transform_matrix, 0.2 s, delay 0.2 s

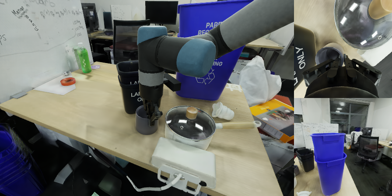R 596 204 68, -4 1 -100, -95 30 5, 9. Camera 321 445 406, 65 -52 -55, -62 -79 1
matrix: -0.300 -0.953 -0.045 0.596 -0.954 0.299 0.011 0.204 0.003 0.046 -0.999 0.068; gripper: 0.009

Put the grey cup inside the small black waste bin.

matrix: -0.259 -0.964 -0.051 0.592 -0.966 0.259 0.007 0.213 0.007 0.051 -0.999 0.104; gripper: 0.000
